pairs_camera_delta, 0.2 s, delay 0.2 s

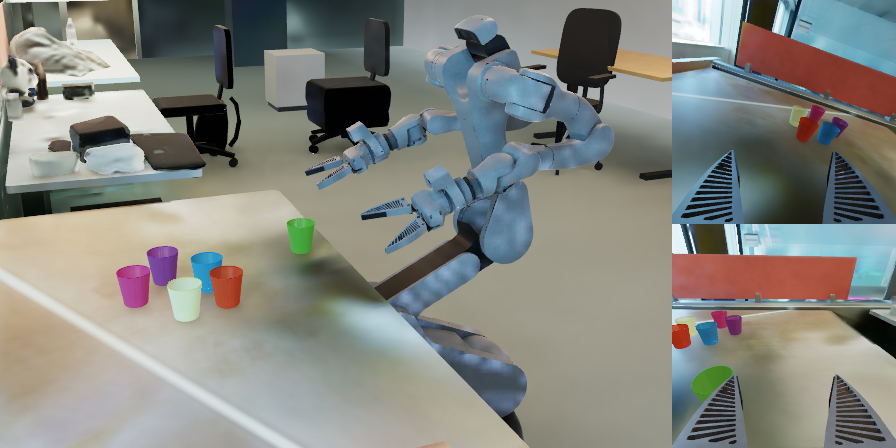R -64 -134 2267, -88 45 -13, -30 -35 89, 119. L 95 19 1787, -89 43 -15, -40 -58 71, 119. Base. Camera 813, 0 -94 -34

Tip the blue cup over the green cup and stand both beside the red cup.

R: position x=+1 y=+7 z=-6 rotation rx=+0.3 ry=-1.4 rz=-1.1 grip=-9 | L: position x=-41 y=+6 z=+8 rotation rx=-1.0 ry=+6.4 rz=+1.2 grip=-20 | base forward=+0 left=+0 turn_left=+0.0
